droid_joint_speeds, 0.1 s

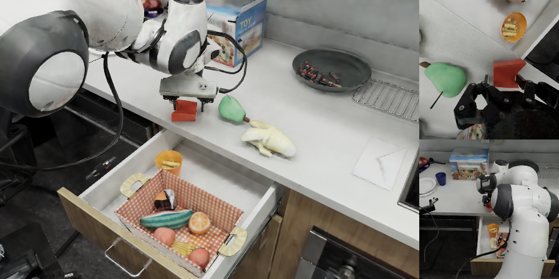R joints 1 38 23 -94 -10 139 -23, 670 285 220, 10 19 -98, -76 65 5, 74. Camera 222 -388 811, 46 59 -66, 79 -61 0

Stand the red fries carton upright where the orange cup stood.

[-0.03, -0.14, 0.04, 0.04, 0.05, -0.17, -0.01, 0.15]
